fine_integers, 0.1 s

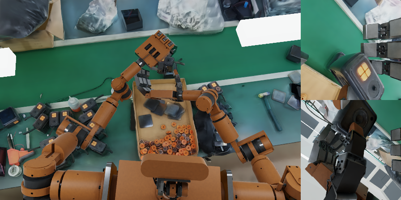R 613 5 198, 95 -17 25, -8 -93 -35, 107, tips -130 -34 145, -214 -154 118, -193 -187 114, -166 -213 102. L 664 15 212, 5 -3 -100, 100 6 5, 40, tips -134 58 130, -148 120 128, -108 131 125, -84 155 114. Camera -46 55 1355, 39 2 -92, 6 -100 1
61255,510,19755,-17702,4996,-23520,10666,-13016,-3353,14527,-21357,-15411,11807,-19262,-18715,11429,-16557,-21313,10174,66353,1510,21235,21083,22467,167,3967,-13427,5835,12969,-14827,11990,12849,-10771,13076,12503,-8398,15533,11395

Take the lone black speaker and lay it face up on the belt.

62521,100,20093,-17733,4914,-23516,10565,-13005,-3327,14542,-21299,-15375,11848,-19174,-18657,11495,-16477,-21256,10236,66344,1513,21209,21086,22470,173,3849,-13429,5825,12977,-14798,11950,12781,-10808,13116,12524,-8431,15568,11394
